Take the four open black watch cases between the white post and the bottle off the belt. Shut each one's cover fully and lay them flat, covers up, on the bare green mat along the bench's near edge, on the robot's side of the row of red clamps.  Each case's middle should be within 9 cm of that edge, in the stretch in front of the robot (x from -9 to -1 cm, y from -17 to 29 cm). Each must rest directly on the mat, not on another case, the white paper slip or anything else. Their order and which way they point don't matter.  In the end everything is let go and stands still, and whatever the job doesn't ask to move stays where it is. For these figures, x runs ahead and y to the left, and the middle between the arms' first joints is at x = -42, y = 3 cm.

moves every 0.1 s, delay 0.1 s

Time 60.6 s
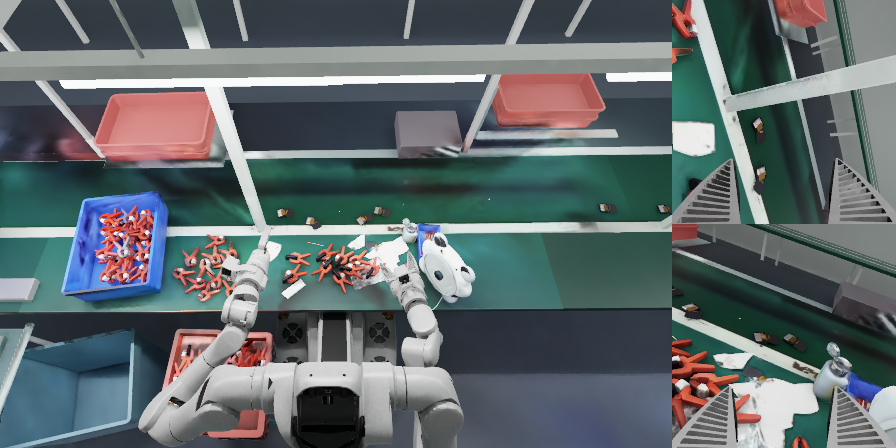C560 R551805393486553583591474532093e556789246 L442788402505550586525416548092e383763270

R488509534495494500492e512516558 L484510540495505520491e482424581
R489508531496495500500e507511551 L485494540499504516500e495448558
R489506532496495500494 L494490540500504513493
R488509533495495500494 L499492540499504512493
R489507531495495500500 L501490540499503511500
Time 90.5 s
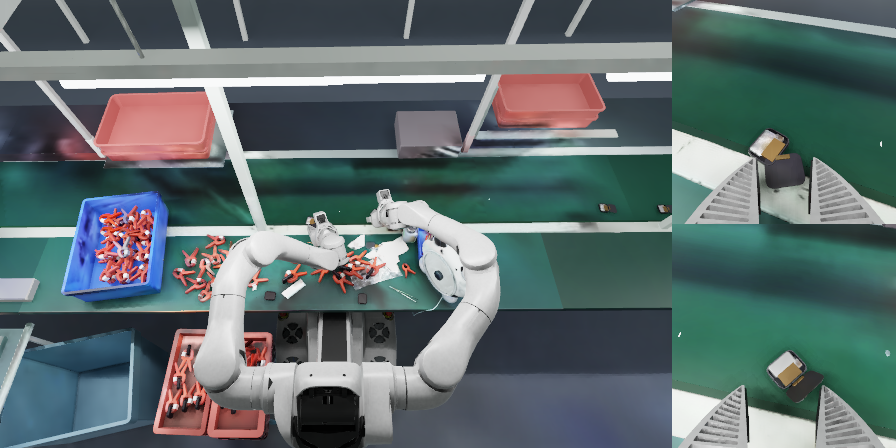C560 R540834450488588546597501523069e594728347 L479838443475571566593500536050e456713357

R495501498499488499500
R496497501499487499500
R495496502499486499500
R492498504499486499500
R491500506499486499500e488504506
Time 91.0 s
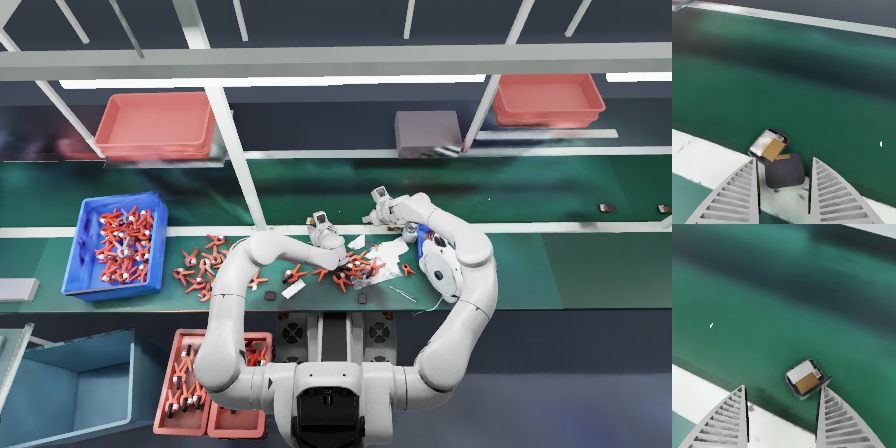C560 R535833451478588542590501544069e592726349 L479838443475571566593500536050e456713357

R491503506500488499500e487507506
R493508502499491499500
R496509500499494499500
R498509501
R499510500
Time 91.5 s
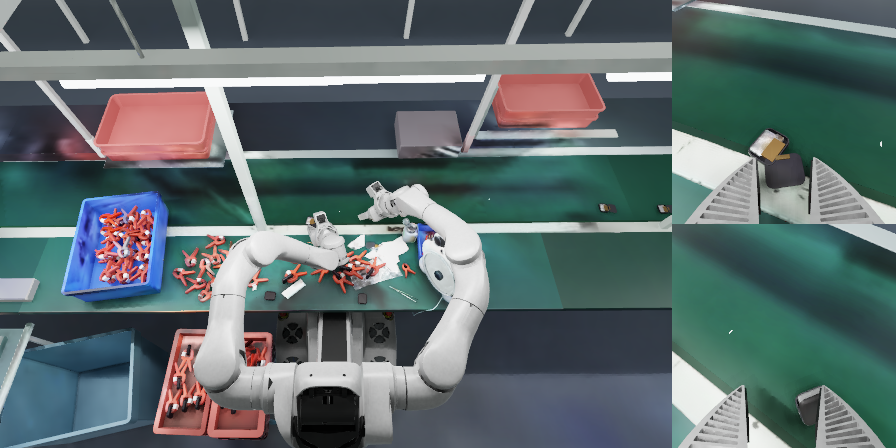C560 R530832454472588538581500559069e586727352 L479838443475571566593500536050e456713357

R499510500
R500509499
R501509498
R501510497
R502510497
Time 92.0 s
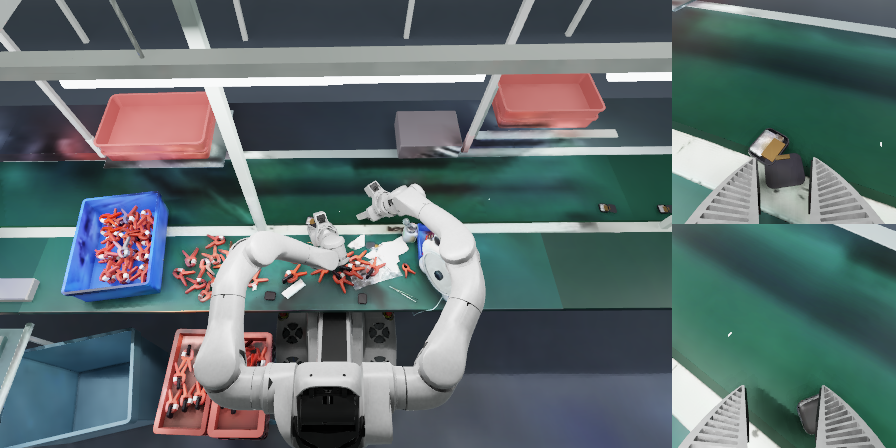C560 R529834456472588538581500559069e584728353 L479838443475571566593500536050e456713357

R503510497
R503508497
R503507496
R503506496
R503506496
R503506496
R503506497
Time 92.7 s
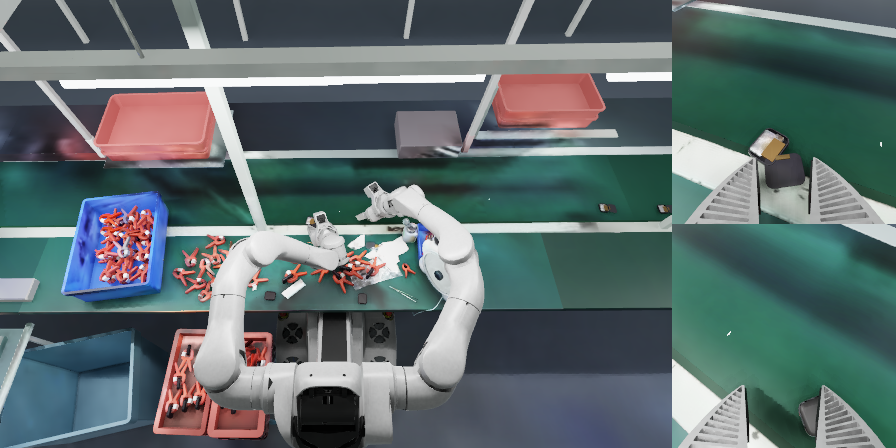C560 R528835456472588538581500559069e583729353 L479838443475571566593500536050e456713357

R503505498
R502503499
hold
hold
hold
R501501499
R501502499
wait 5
R507497497501498501496
R514493495503496502496
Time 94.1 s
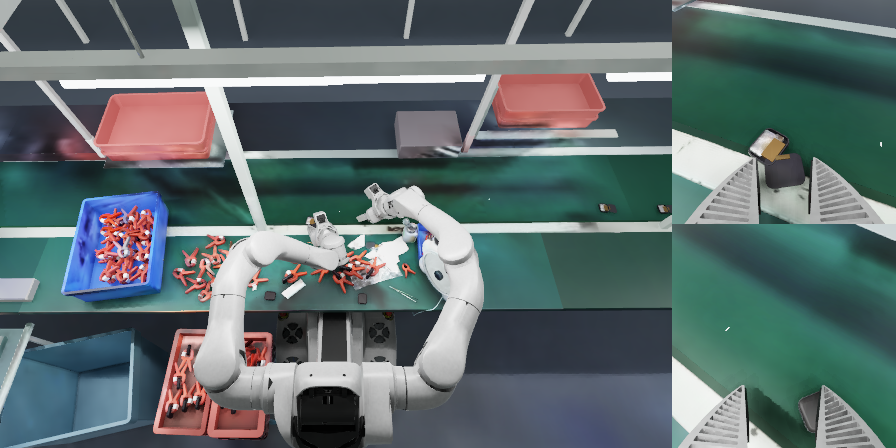C560 R529836455472588538580500560068e584730352 L479838443475571566593500536050e456713357

R519494501502495501494
R517495510501494501494
R513495514501494500495
R508497511500495500500
R503499506
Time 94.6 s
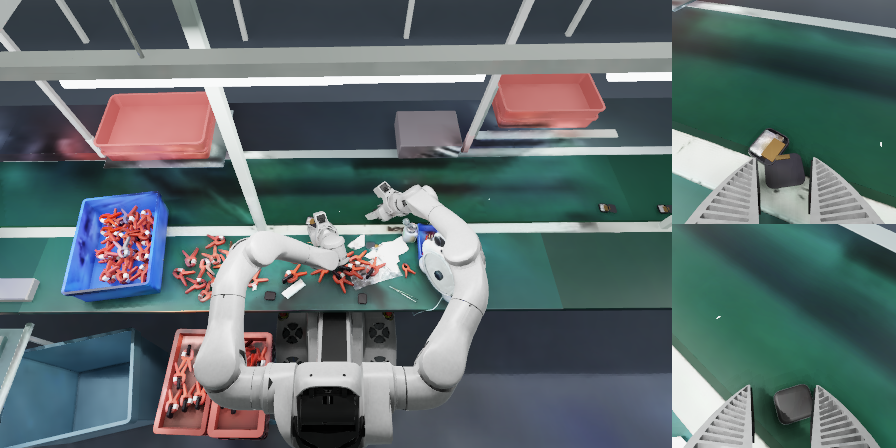C560 R537835457467587537574500567058e587729351 L479838443475571566593500536050e456713357

R501501504
R501504503
R502503503
R500503501
R499504500
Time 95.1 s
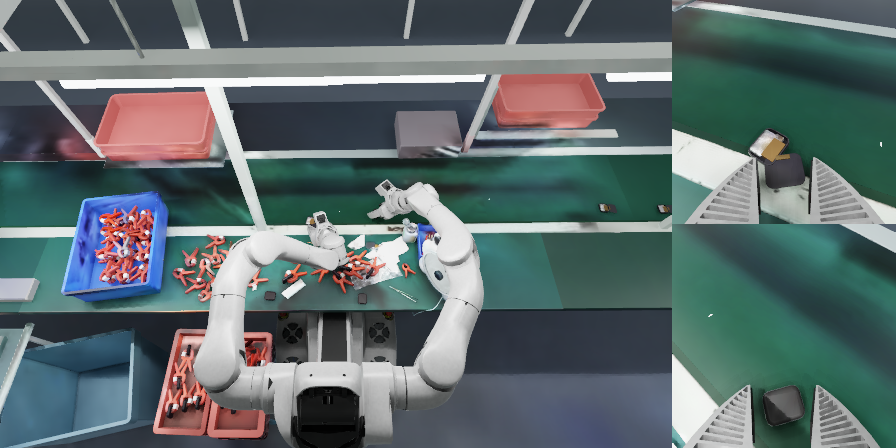C560 R538836459467587536573500568058e584731352 L479838443475571566593500536050e456713357

R499505500
R499505500
R498505500
R499502500
hold
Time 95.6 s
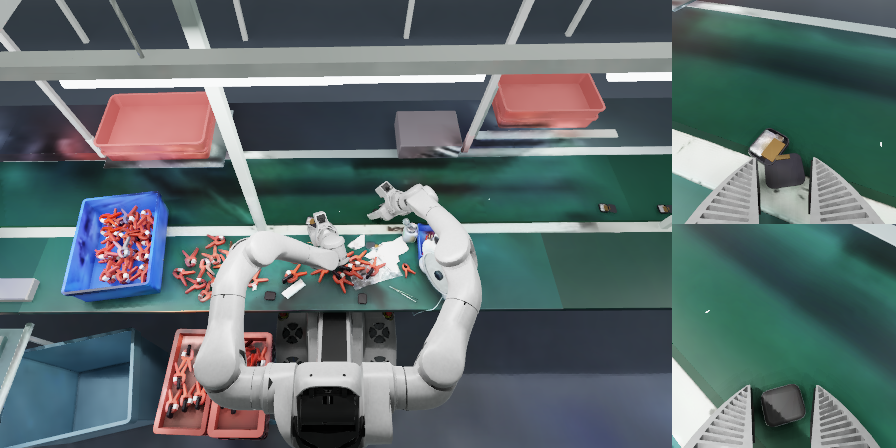C560 R538838459467587536573500568058e583733352 L479838443475571566593500536050e456713357

hold
hold
R499499500500500501495 L500500500500500500495
R499499500500500501495 L500500500500500500495
R500500501500500500495 L500500500500501500495
R500500500500500500495 L500500500500500500495
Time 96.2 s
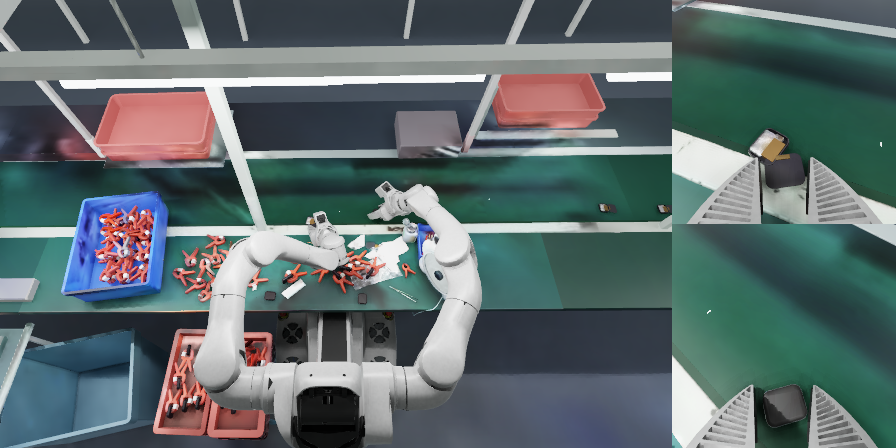C560 R538838459466587536573500568052e583733352 L479838443475571566593500536045e456713357

R499500499500500500495 L500500500500500500495
R499500499500500500495 L500500500500500500495
R500499501500500500495 L500500500500500500495
R500499501500500500495 L500500500500500500495
R500500501500500500495 L500500500500500500495
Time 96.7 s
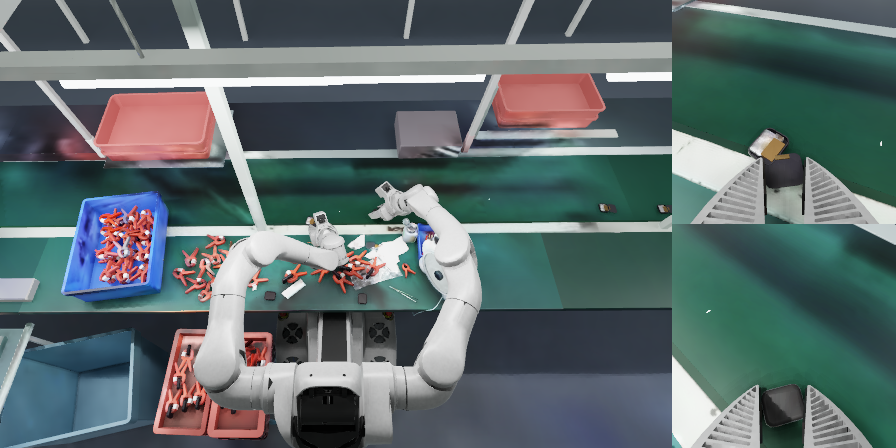C560 R538838459466587536573500568042e583733352 L479838443475571566593500536037e456713357

R500500500500500500495 L500500500500500500495
R499500499500500500495 L500500500500500500495
R499494499500500500508 L500494500500500500508
R501488501 L500488500
R501474499 L500475498
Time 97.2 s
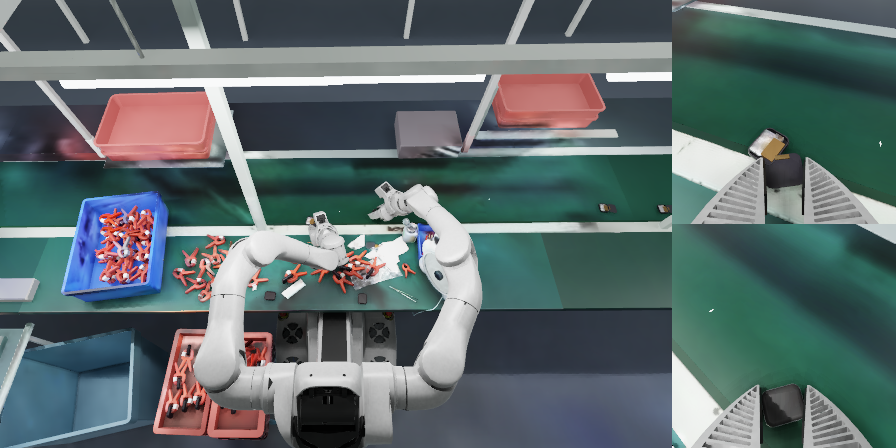C560 R538838458466587535573500569041e585731352 L479837443475571566594500535036e456711357

R501464496 L499465495
R501452491 L499453489
R501445486 L499447485
R502463492 L500465492
R502483499e508497495 L499485499
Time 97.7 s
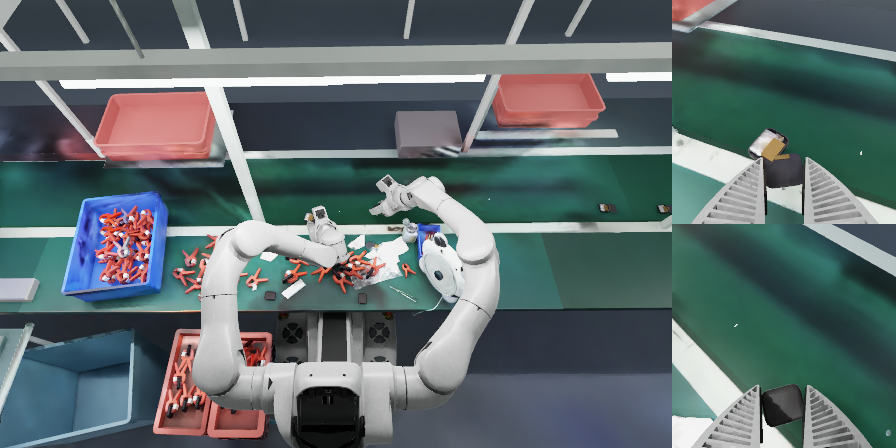C560 R538820453466587535573500569041e593720349 L480819438475571566594500535036e452697356

R501496501e503505498 L498497500
R501502498
R501502499
hold
hold
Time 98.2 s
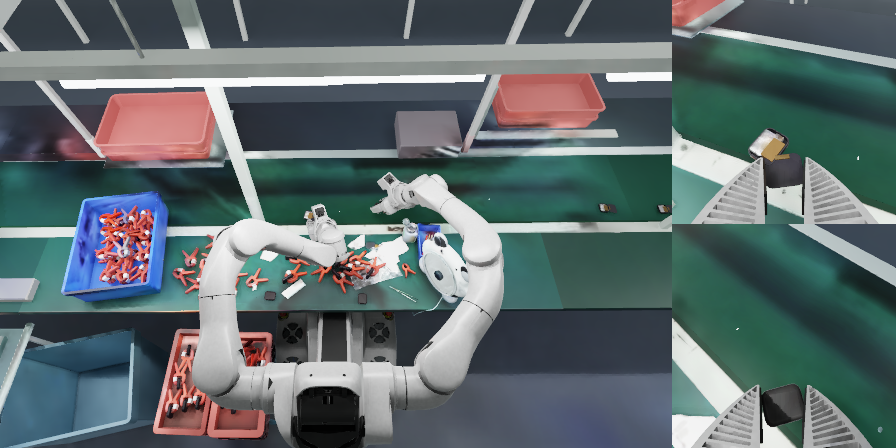C560 R538817453466587536573500568041e595719348 L479817438475571566594500535036e450694355

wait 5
R501499485500502500500 L501499489495506499500
R501498470500504500500 L502498479490511497500
R499495474 L501497485493509497500
R500494476500503501500 L500496486493509497500
R499494470501504501500 L501498479490512497500
R499495476 L499496485492509498500
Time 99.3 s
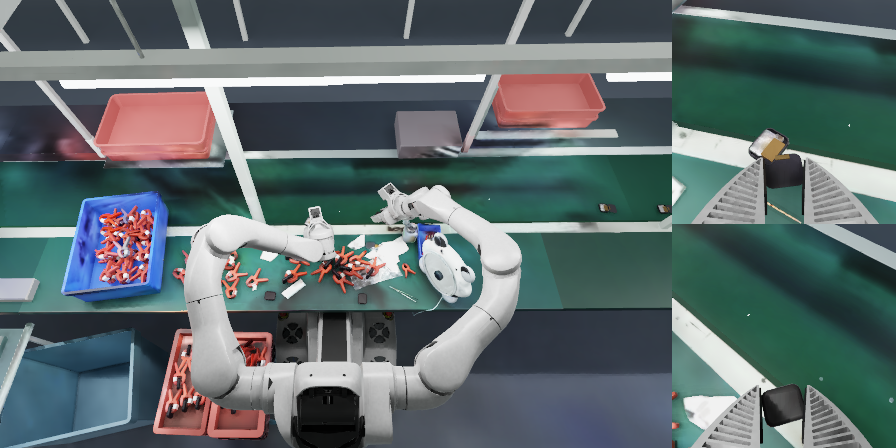C560 R539818441469587538577500564041e604718341 L480817429488580559598499520036e439686353

R500494476500503501500e516505483 L499496485492508498500
R500495469500504500500e518507479 L501498479490511497500
R500502470498503500500 L500498484492509498500
R500501470499503501500 L499497484492509498500e475496493
R500498468500504501500 L501498479490512497500e471498492
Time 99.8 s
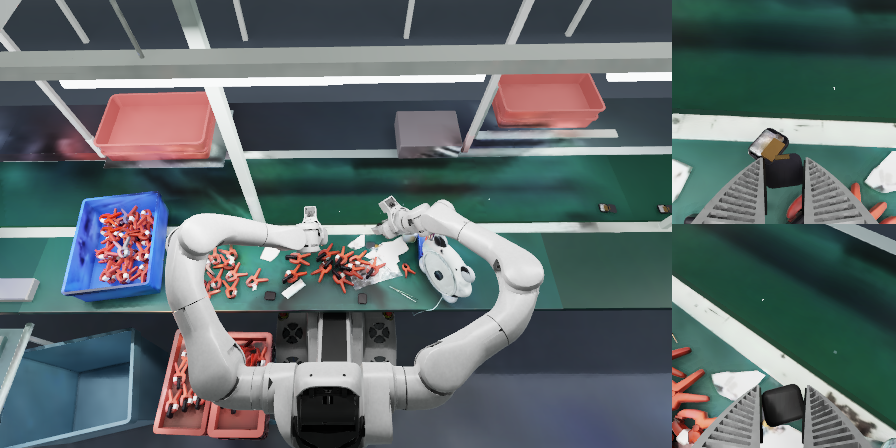C560 R539816428471587540580499560041e612719332 L481815419500588547600498504036e428679349

R499497475 L499498486492508497500
R499498475500503501500 L499497485492508497500
R499499468500504500500 L502497479490512497500
R499500474 L500498484493509498500
R499499475500502501500 L498498484493509498500e484506497
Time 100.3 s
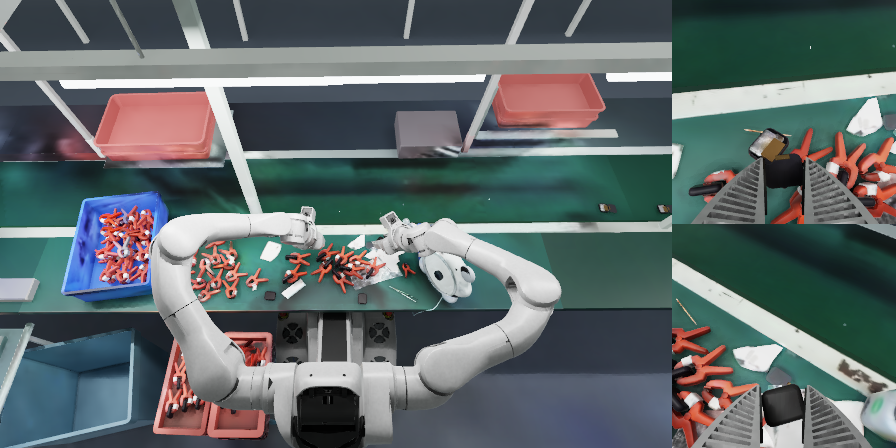C560 R539816414473587541583499555041e618721323 L481815409512594531599492487036e419678345

R499500468500504501500 L499499476490512497500e484509498
R498501474499503501500 L498503480491508498500
R499501475500503501500 L499503478491508498500
R500502469500504501500 L502502471489512497500
R498502473499503501500 L499502478492509498500
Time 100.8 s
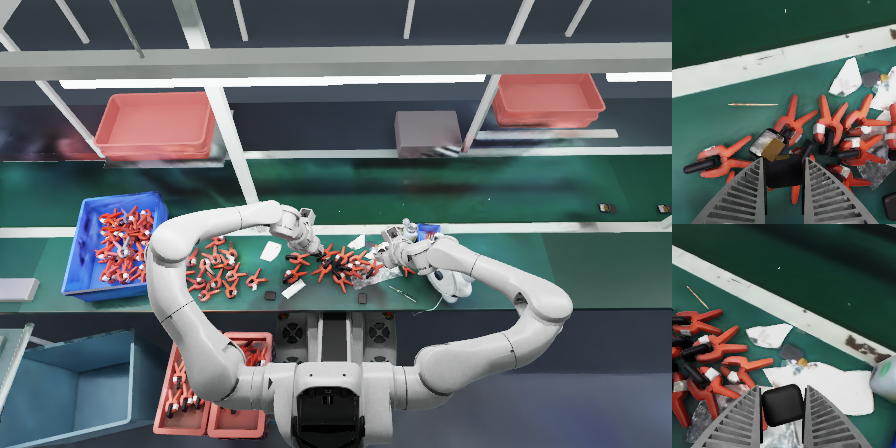C560 R540816401476587543586499551041e622723314 L482814399520597514595484472036e415679345

R498503473499503501500 L499503476492509498500e495510502
R498504466500503501500 L501503467489512497500e495513504
R498504472 L498506472491508498500
R499506474499503501500 L498506472491508498500
R500509468499504501500 L500505466489511497500
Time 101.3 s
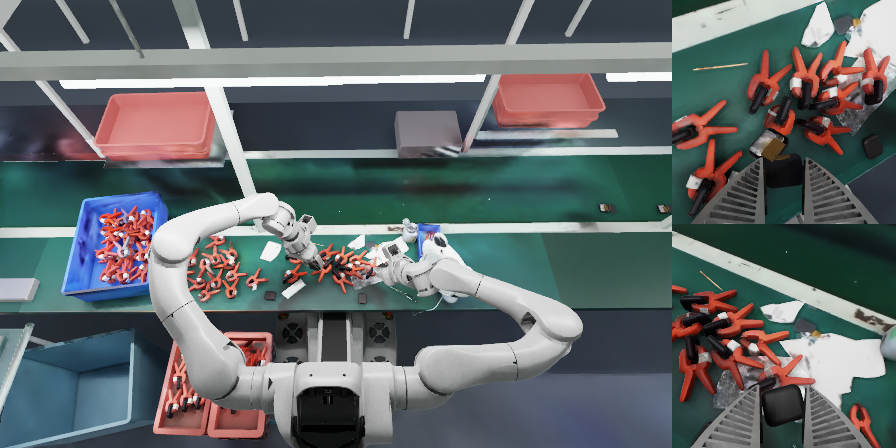C560 R540817388477587544588499547041e625725303 L482814386525597496588475460036e414683346

R498508473 L499505473491509498500
R497499492504501501500 L498510473491509498500
R497503494505502501500 L498514468489512497500
R496503494503501501500 L498513473491509498500
R497506498 L497521478492507499500
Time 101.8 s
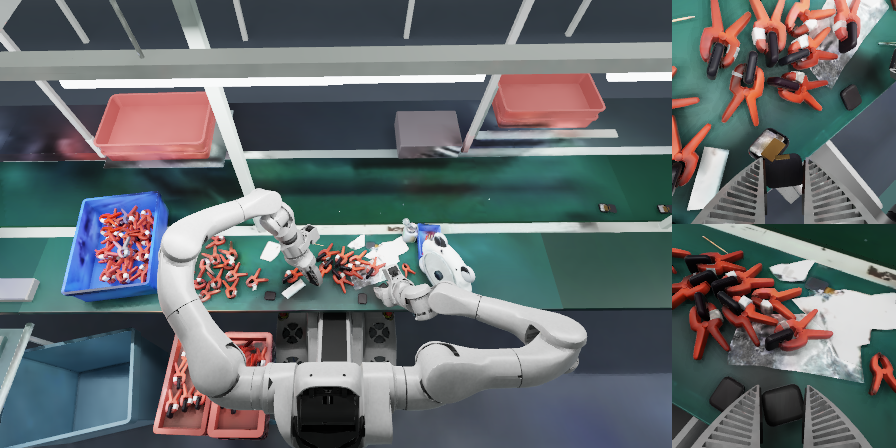C560 R541826373479588543590500544041e626724295 L482817372527593476578464449036e417689349

R499515494 L496527483493507499500
R498520487 L496528481492506499500e515521510
R498518488 L497523483493505499500e517513508
R498516491 L498516488496503499500
R499514493 L498513490
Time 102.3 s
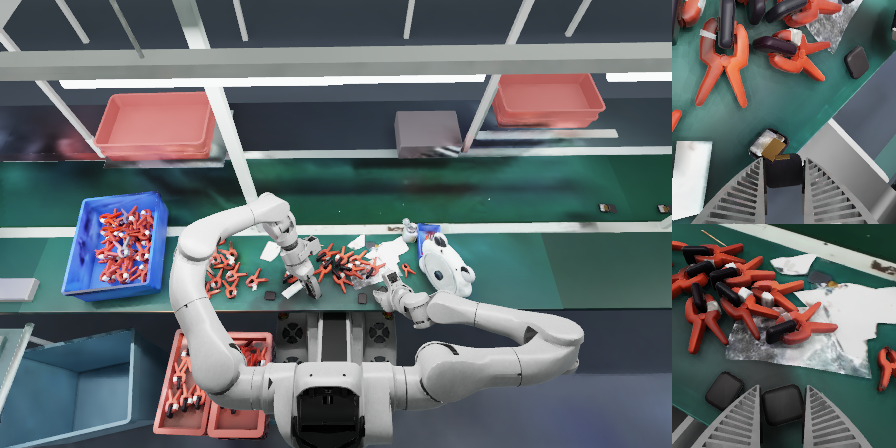C560 R540832372479587545590499544041e626725294 L481828365526589464572457445036e421698353

R499512495 L496511491
R499510495 L497510493e503495500
R499507497 L497507495e507492500
R499505498 L502501499
R499505499 L502502499
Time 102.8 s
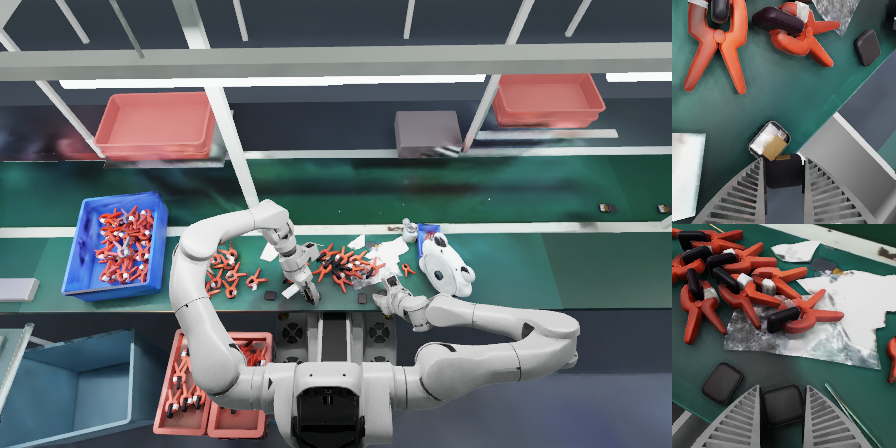C560 R541836370479587544590499544041e626724296 L479832362526589463572456446036e422698354

R498504499 L500504497
R498504499 L499505496
R499504500 L498507495e505497501
R500504500 L498507496e506496501
L502501500
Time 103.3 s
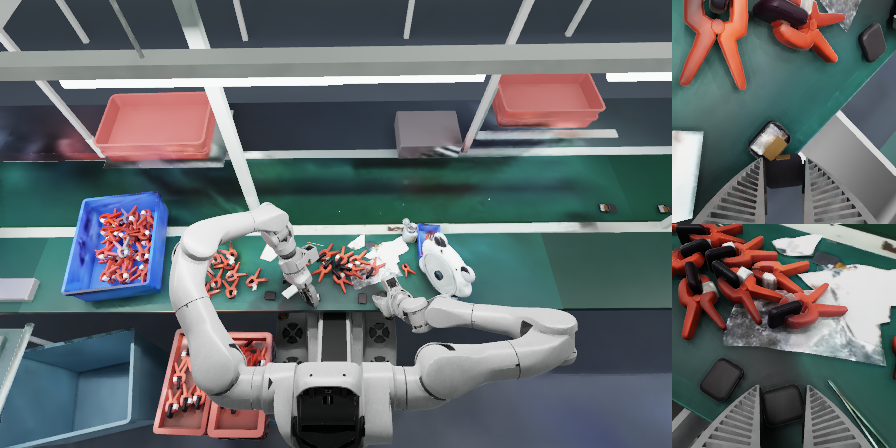C560 R540838370479587544590500544041e626724298 L479834360526589463572456446036e423698354

L502499499
hold
hold
hold
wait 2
R500500500500500500514 L500500499500500500518
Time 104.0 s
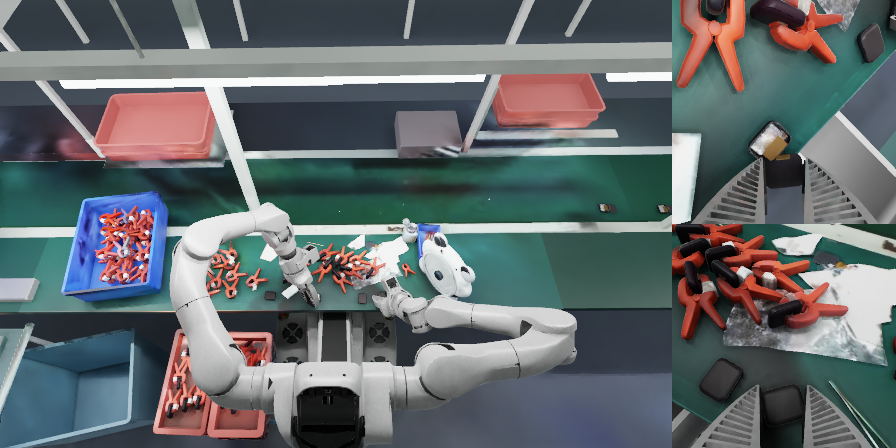C560 R540838370478587544590500544041e626724298 L479834360526589463572456446036e423696354

R500501500500500500513 L500500499500500500517
R500501500500500500508 L497502494505495504511
L493505491511491509500
R500497500 L489503481512490511500
R500495500 L485502471511490512500
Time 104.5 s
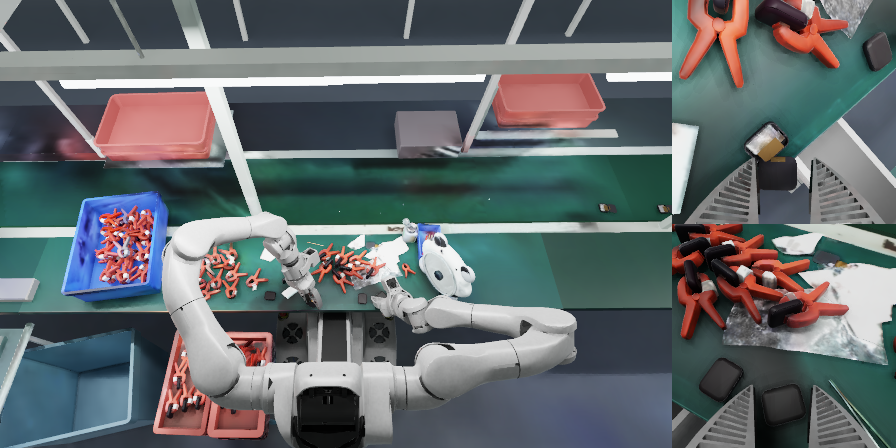C560 R540839370478587544590500544053e626724298 L481834359525592471577463448052e420693352

R500500500 L500500500500500500500
R500500500 L500500500500500500500
L498504496
hold
hold
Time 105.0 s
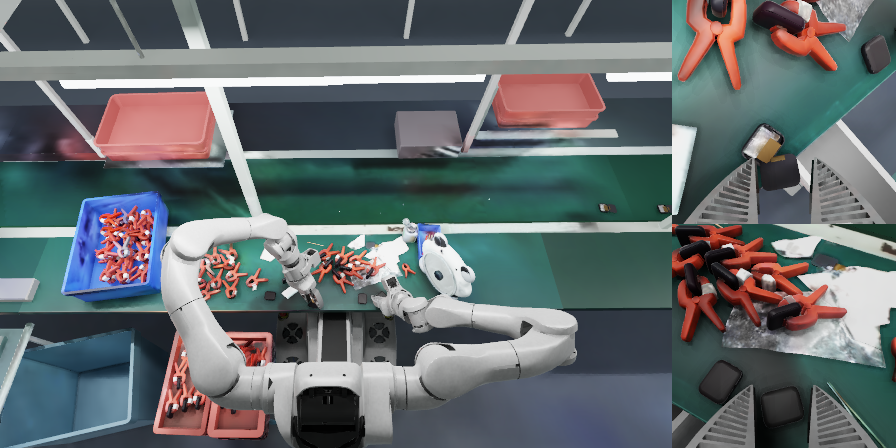C560 R540838370478587545590500544053e626724298 L481834359525593473578465448052e419692351

hold
hold
hold
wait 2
R500488499498500499500 L498499500500500500506
R501476499495500498500 L496498500500500500506
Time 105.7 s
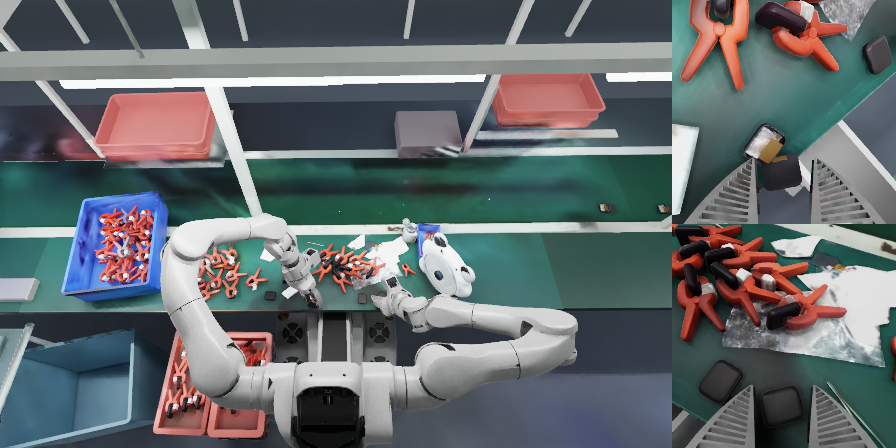C560 R540837369479588543590500544053e626724298 L481834359525593474578465448053e419692351

R502468505495500497507 L493500495504494504500
R504467507496500496507 L491503489507489508500
R505468505496499496510 L495501482509487509496
R506469504495499496508 L499500477509486510500
R507469506495500496511e496466522 L501502482509486509484
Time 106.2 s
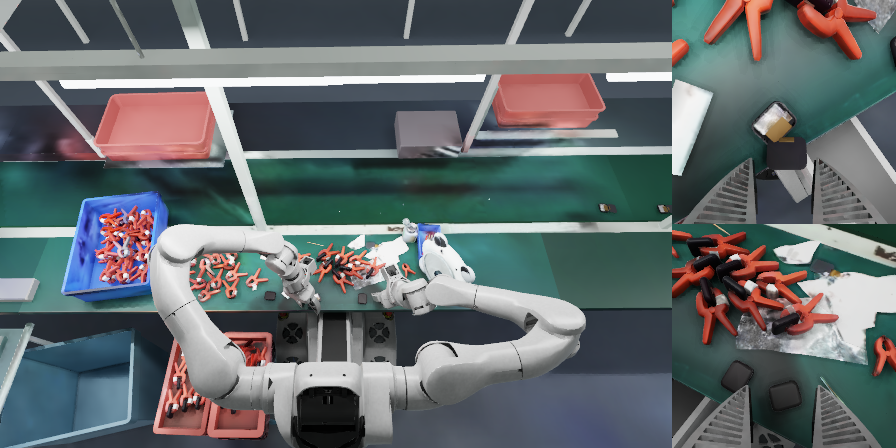C560 R541823368482593533590502543063e625717303 L477836354516598486589479459055e415688348

R508469506495500495508e494460523 L499505491509487509484e501504502
R507480508498499497500 L502505499509487510484e512507508
R505492508 L507504502508487509484
R502499503e498489503 L507501504505493505484
R501501502e498487504 L505497505501498502485
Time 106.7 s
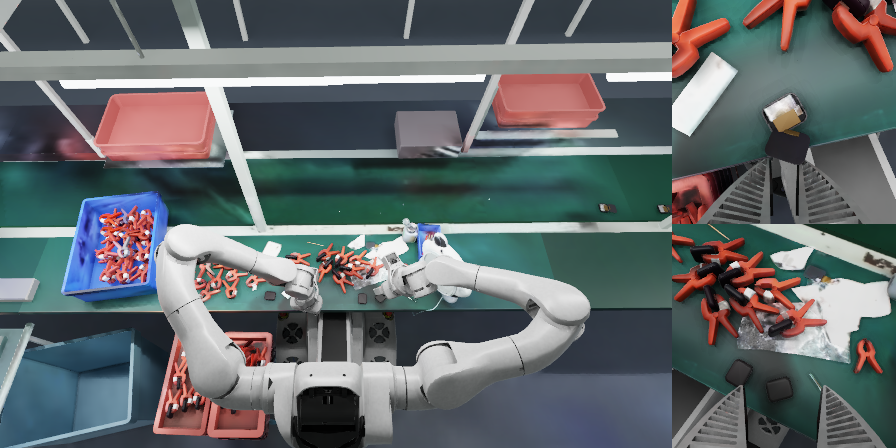C560 R543814369486595526590501544072e624707310 L478837353501600503598499480022e419688350

R502499505 L504492509500500500488e508490499
R502500504 L503489513500500500494e506487497
R502500502 L504489517
L506490519
L506494520
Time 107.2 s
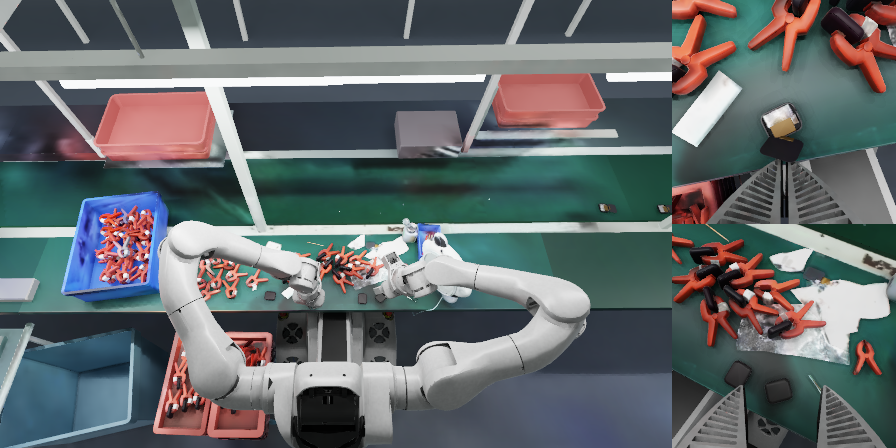C560 R543814370486595527590501544072e623704310 L479833358500600503598501482003e422685350

L506497520
Re499493502 L505499512
Re499493502 L505502509496501500500
R500499502 L505504509493501501500
L504504509494501501500
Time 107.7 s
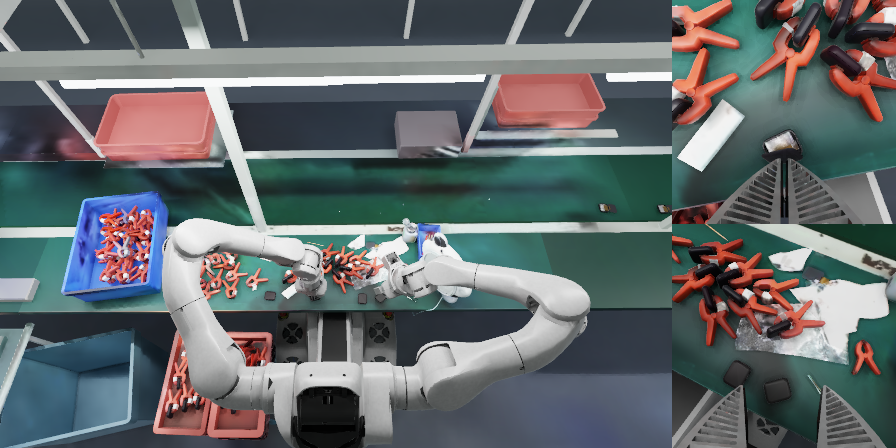C560 R543814370486595527590500544072e623703311 L481832366499600501598501481003e424685350

L503506503497501500500
L503508500
L503508499
L502507500
L502505501
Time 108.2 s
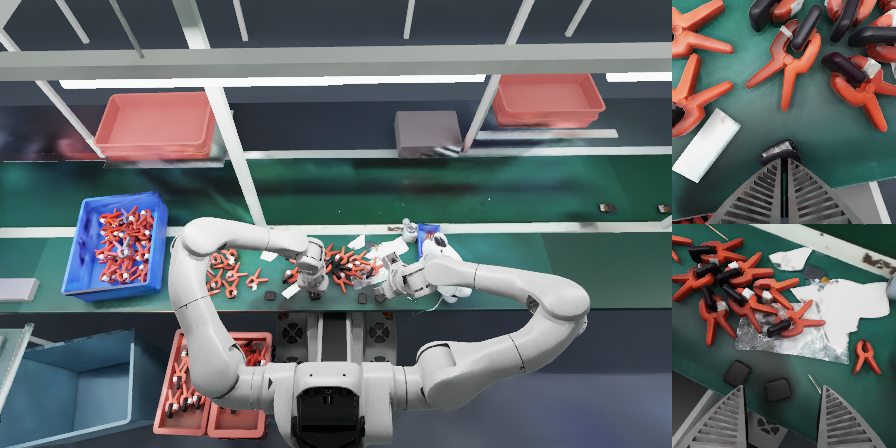C560 R543814370486595527590501544072e623702311 L481835367499600497598501481003e427687352

L501505501
L501506500
L501505500
L502504500
L502504501
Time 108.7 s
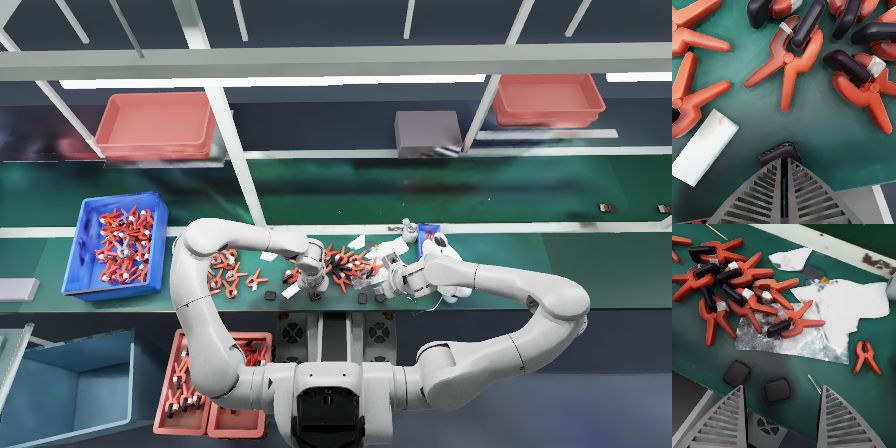C560 R543814370486595527590500544072e623702311 L481836367498600497598501481003e428689353

L502504501
L501503500
L501502500
hold
hold
hold
hold
hold
hold
L501502500
L501502500
L501502500
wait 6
L499483500500501499516
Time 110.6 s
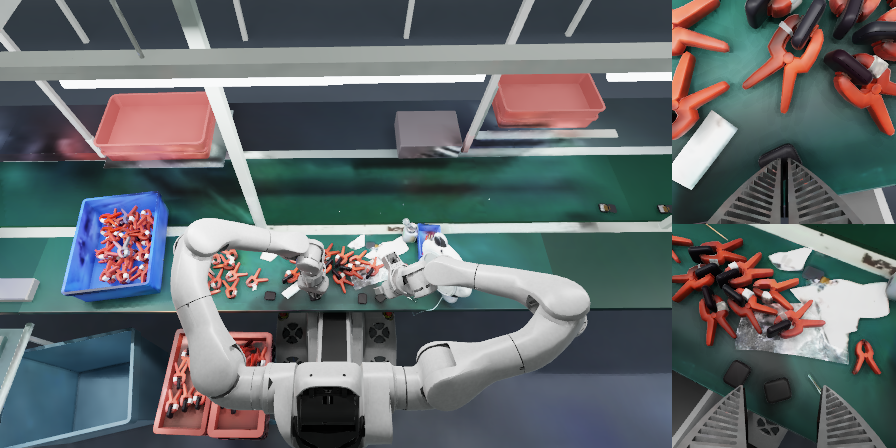C560 R543814370486595527590500544072e623702311 L481837367499600497598501481003e427688352

L497464500500502499516
L492452501500505500535
L487451503500507500528
L484451502501509500540
L484452502501509500530
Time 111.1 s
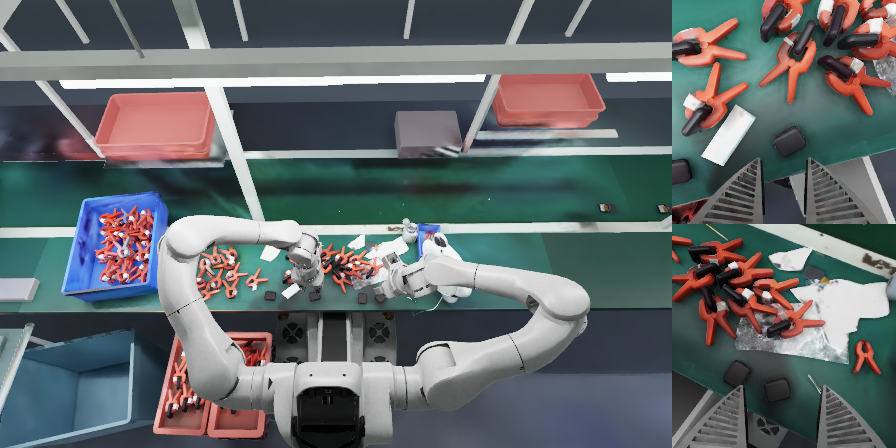C560 R543814370486595527590500544072e623702311 L477820367499600496596500473048e423679347

L491470502501505500516e496477485
L497488502e503488493
L500497500
L501498499
L500499498
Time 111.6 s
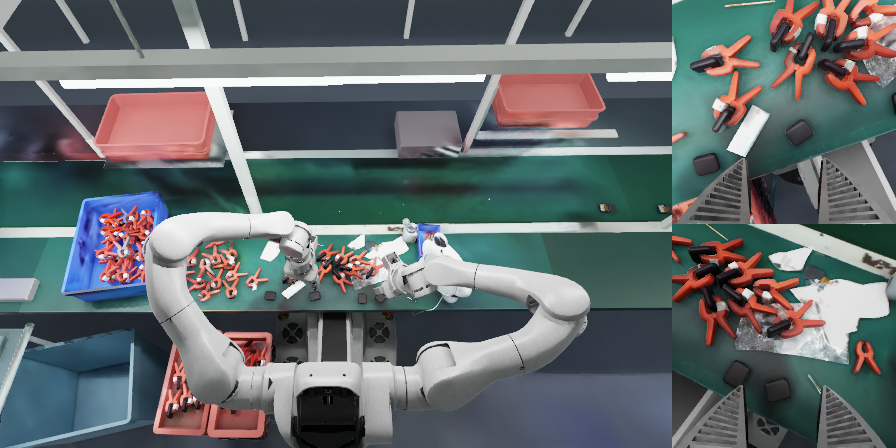C560 R543814370486595527590500544072e623702311 L474811368499600498595501468070e420671342

hold
hold
hold
hold
hold
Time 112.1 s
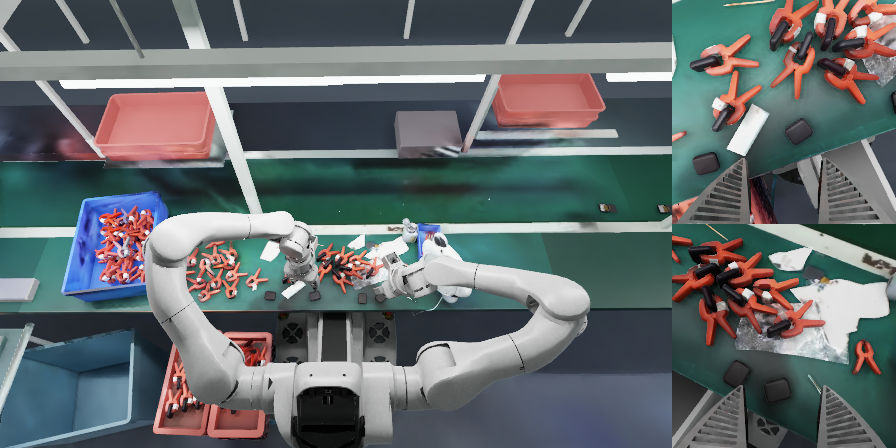C560 R543814370486595527590500544072e623702311 L474810367499600498595500468070e420671341

hold
hold
hold
hold
hold
